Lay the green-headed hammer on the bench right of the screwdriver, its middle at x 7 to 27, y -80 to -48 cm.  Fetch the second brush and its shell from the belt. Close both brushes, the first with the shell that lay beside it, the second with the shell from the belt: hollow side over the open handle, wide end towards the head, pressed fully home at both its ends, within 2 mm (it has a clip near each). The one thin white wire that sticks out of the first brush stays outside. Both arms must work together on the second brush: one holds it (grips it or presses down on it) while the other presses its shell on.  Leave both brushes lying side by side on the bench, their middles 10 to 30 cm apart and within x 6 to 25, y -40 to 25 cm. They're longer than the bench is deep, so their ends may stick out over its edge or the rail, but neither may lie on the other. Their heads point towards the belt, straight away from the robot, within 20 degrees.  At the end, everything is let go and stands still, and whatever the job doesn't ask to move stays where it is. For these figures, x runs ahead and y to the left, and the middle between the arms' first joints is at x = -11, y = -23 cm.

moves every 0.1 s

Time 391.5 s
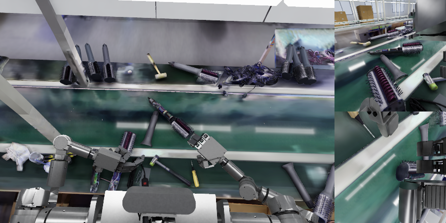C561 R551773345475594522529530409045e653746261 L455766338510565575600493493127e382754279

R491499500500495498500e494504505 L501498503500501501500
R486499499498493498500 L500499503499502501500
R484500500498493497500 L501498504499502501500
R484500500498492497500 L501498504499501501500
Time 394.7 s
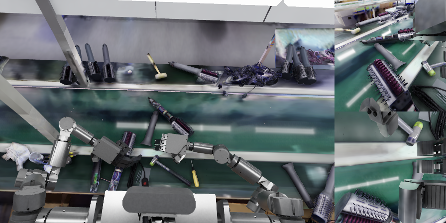C561 R513782345494600505577508437045e621751291 L452768343510579561598504480128e382743298

R490498499500497500500 L500498503
R491498499500497500500e488501501
R492498499e488502501 L500500501499501501500
R492497499500498500500
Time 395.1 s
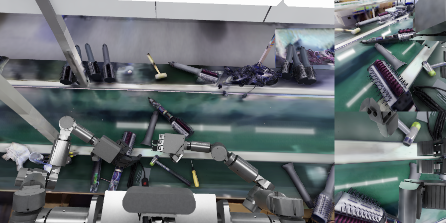C561 R511782345495600505580507440045e617751293 L452768344510579561598504480128e382743298

R493498499 L499500501
R493497499500498500500 Le494494503
R494498499 Le494493504
R494498499500498500500 L500500501499501501500
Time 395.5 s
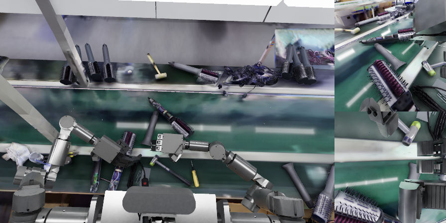C561 R509782346496600506581507442045e616750294 L452768344509579560598504479128e381742299

R494498498 L500500501
R495497499e492502499
R495498499500499500500e491502498
R494498498
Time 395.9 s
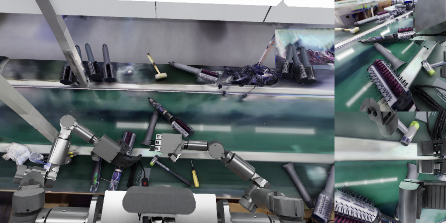C561 R508782346496600506582507443045e613750294 L452768344509579560598505478128e381741300

R495497499500499500500 L500501501
R495498499
R495498499500498500500
R495497499 L499500500499500501500
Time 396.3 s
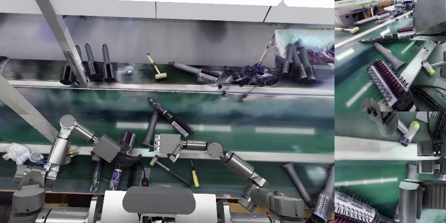C561 R507782346497600506583506444045e612750295 L452768344509580560597505478128e381741300

R495497498 Le496495503
R495498498500499500500 Le496495502
R495498499
R496498499
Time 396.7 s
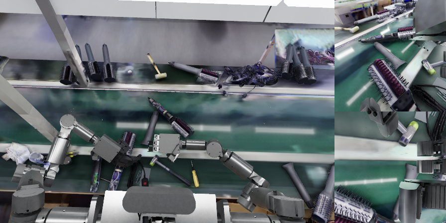C561 R506782346497600506583506445045e612750295 L452768344509580559597505478128e380740301

R496498499
R497497499
R498497499
R497498499
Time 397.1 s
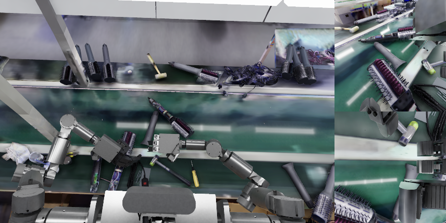C561 R506782346497600506583506445045e611750295 L452768344509580559597505478128e380740301

R497498498
R498498499
hold
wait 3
R497505500500499499500
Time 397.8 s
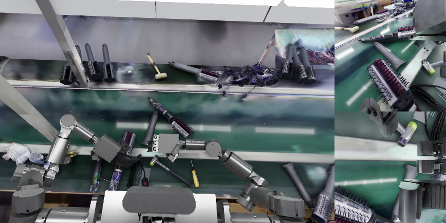C561 R505782346497600506584506445045e611750296 L452768344509580559597505478128e380740301

R493509500
R491510500501500499500
R491511499
R492511500501500499500
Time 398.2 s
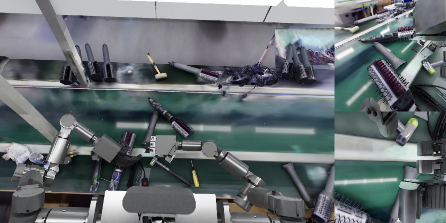C561 R502787346499600508584505446045e607750296 L452768344509580559597505478128e380740301

R492511500
R491510500501500499500
R493508499
R495508500
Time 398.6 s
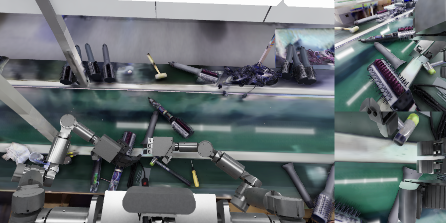C561 R499791346501600509584504446045e603750295 L452768344509580559597505478128e380740301

R496509500500499499500
R496508499
R496507500e492502495
R497507500e492503495
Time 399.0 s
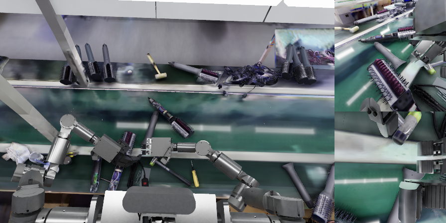C561 R497794346501600509585504447045e600750295 L452768344509580559597505478128e380740301

R497507499
R497506499
R497504499500500500500
R498504500
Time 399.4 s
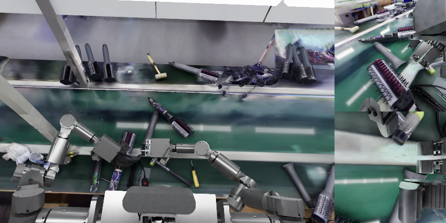C561 R496797346501600510585504447045e598750294 L452768344509580559597505478128e380740301

R499504500
R499504499
R499504500
R499504500
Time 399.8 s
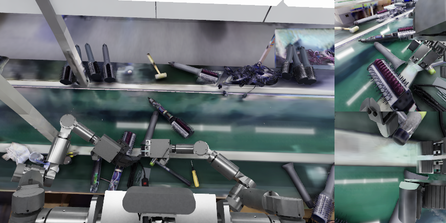C561 R496799346501600510585504447045e597750294 L452768344509580559597505478128e380740301

R500503500
R500502499
R499502500
R499502500
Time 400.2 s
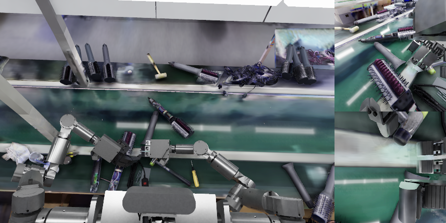C561 R496800346501600509585504447045e597750294 L452768344509580559597505478128e380740301

R500502500
R500502500
R500503500
R499502500
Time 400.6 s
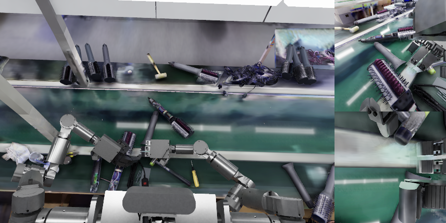C561 R496801346501600510585504447045e596750293 L452768344509580559597505478128e380740301

R499502499
R500502500
R500502500
R499502500
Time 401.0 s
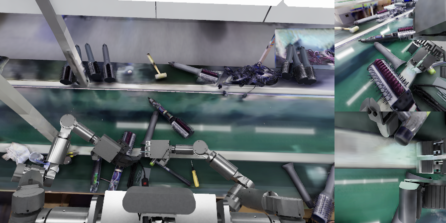C561 R496802346501600510585504447045e596750293 L452768344509580559597505478128e380740301

R499501500
hold
hold
hold
R500500500501500499461
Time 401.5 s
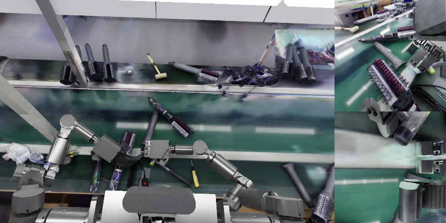C561 R495802346502600509585504447031e595750293 L452768344509580559597505478128e380740301

R500500500501500499461
hold
hold
hold
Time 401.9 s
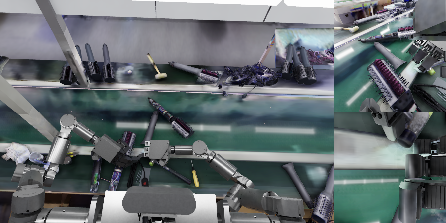C561 R495802345502600510585503447011e595750293 L452768344509580559597505478128e380740301

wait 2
R501494500
R502488501
R502487502
R502487502
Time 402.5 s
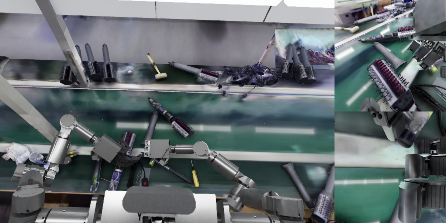C561 R496798345502600509585503447011e598750294 L452768344509580559597505478128e380740301

R503487502
R502486501
R502488502
R501494501
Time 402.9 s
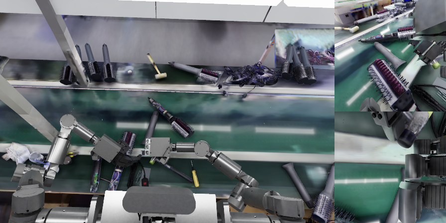C561 R497793346502600509585503447011e600750295 L452768344509580559597505478128e380740301

hold
hold
hold
R506498501
R511495501
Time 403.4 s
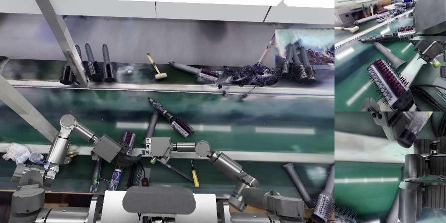C561 R498792346502600510585503447011e601750295 L452768344509580559597505478128e380740301

R513495500
R513495500
R513495500
R513496500
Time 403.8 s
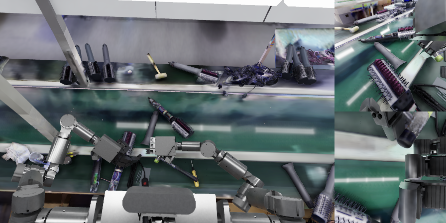C561 R503789346502599510585503447011e606750295 L452768344509580559597505478128e380740301

R513496500
R510497500
R510498499499501500500
R512499498
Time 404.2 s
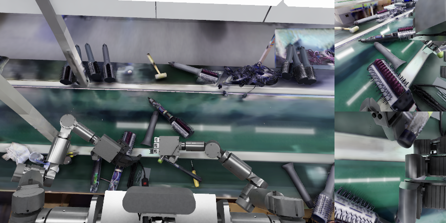C561 R508788346502600509584503446011e611751294 L452768344509580559597505478128e380740301

R514500499
R514501498
R514500497
R514500497
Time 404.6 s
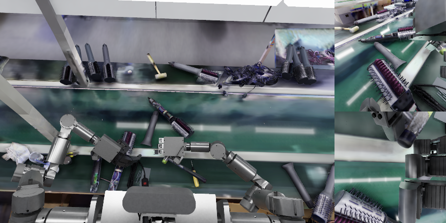C561 R514788345502600509584503446011e616751292 L452768344509580559597505478128e380740301

R514500498
R510500499
R510500498
R512500497
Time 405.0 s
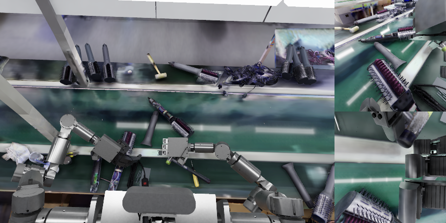C561 R519788344503600509584503446011e620751291 L452768344509580559597505478128e380740301

R514500497
R514500498500501500500 Le497496502
R514500498 Le497496502
R514500497
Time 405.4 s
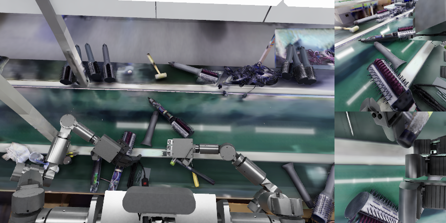C561 R525788343503600509584503446011e624751288 L452768344509580559597506478128e379739301

R514500497
R510501498
R510501498 L500504504
R512500497 L501508507
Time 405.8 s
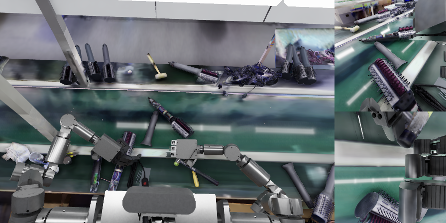C561 R530788342503600509584503445011e628751286 L452769345509580559597505478128e379739301

R514500497 L501510508
R514500498499501500500 L501510508
R514500498 L501509507
R513500497 L501509507
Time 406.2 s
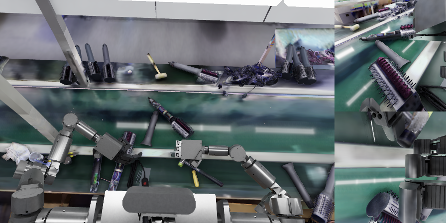C561 R536788341502600509583503445011e632751284 L452774349509580559598505478128e381738303

R513501497 L500509508
R510501498 L500507506
R510500498 L501507504
R513500497 L501508504
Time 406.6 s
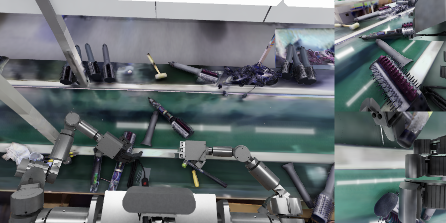C561 R541788340502600509583503445011e636750281 L453777351509580559597505478128e383738304

R513500497 L500509504
R513500497 L500509505
R514500497 L500509505
R514500497500501500500 L500508505
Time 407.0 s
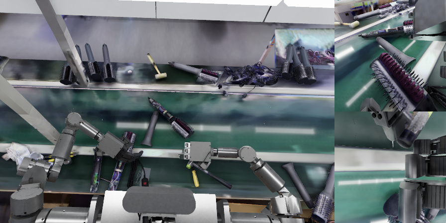C561 R547788339503600509583503444011e640749279 L453781353509580559597505478128e385737305

R513501497 L500508504
R510501498e510495498 L501506503
R510500498e510494499 L500506501
R513500497 L500506501
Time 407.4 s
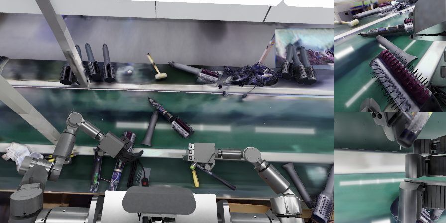C561 R552788338503600509583503444011e644748277 L453784354509580559597505478128e386737306

R514500497 L500507501
R513500497499501500500 L500507500
R513500498 L500507500
R514501497 L500507501
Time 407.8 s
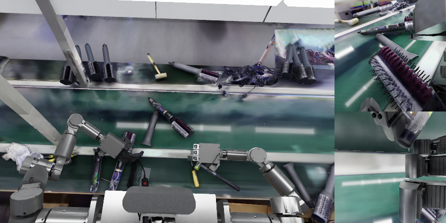C561 R558788337503600508582503443011e647746274 L453786354509580559597505478128e387737306

R514500497 L499506501
R510500498 L499504500
R510500498 L500505500
R512500497 L500507500
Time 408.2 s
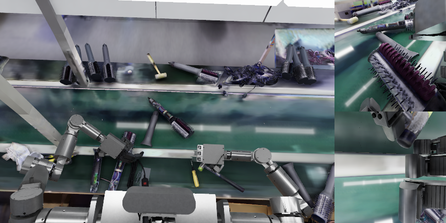C561 R563788336503600508582502443011e649745272 L453789354509580559597505478128e387737306

R513500497 L500507500
R514500497 L500506500
R514501497 L499506500
R514501497499501500500 L499507501
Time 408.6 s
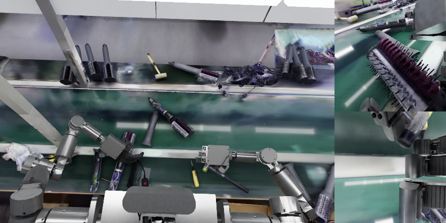C561 R569788334502600509582503443011e651744269 L453791354509580559597505478128e388738306

R513500497 L500507501
R510500498 L500505500
R510502498 L500502500
R511505498
